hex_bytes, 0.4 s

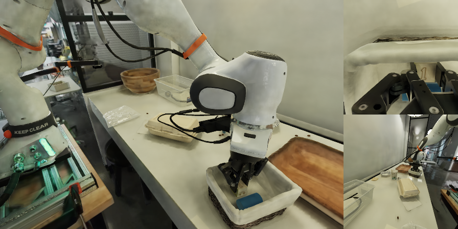R 166 396 325, -1 100 -1, 95 1 32, 31. Camera 430, -2 45 89, 100 5 0

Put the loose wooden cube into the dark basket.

7FD80381380281081E7AD
